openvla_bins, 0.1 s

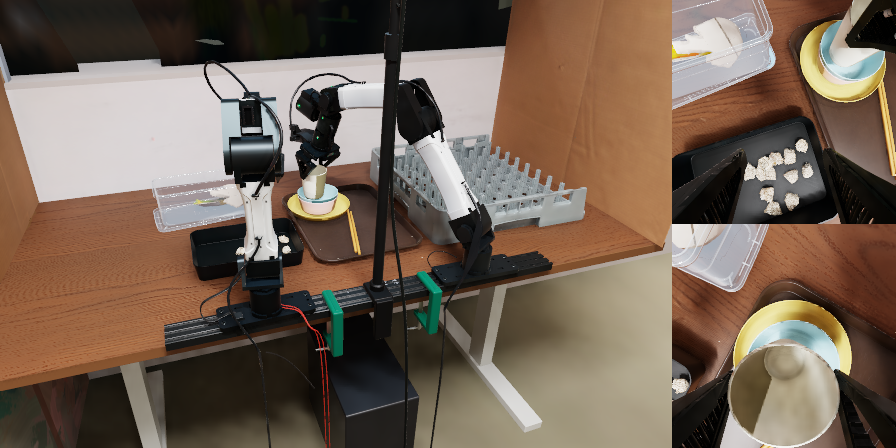R -66 -152 1419, -28 70 65, 64 -37 67, 75. L -179 -115 1251, 2 48 88, 100 -3 0, 60. Camera 688, 0 -87 -49

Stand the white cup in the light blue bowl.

128 130 129 128 128 128 196 127 129 127 128 128 128 169
